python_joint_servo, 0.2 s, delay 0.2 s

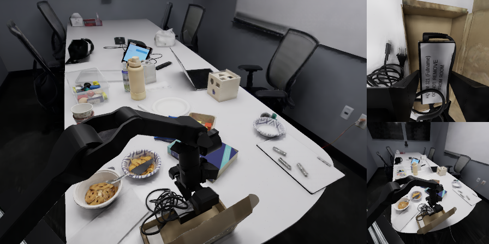R joints -16 144 112 -64 17 11, 416 -174 89, -17 -25 -95, -43 -85 30, 42. Camera 106 -337 637, 68 45 -58, 57 -82 3
arm.servo_j([-0.286, 2.505, 1.946, -1.109, 0.293, 0.198])
arm.gripper.move(0.042)

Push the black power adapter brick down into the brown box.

arm.servo_j([-0.306, 2.527, 1.910, -1.045, 0.293, 0.174])
arm.gripper.move(0.000)
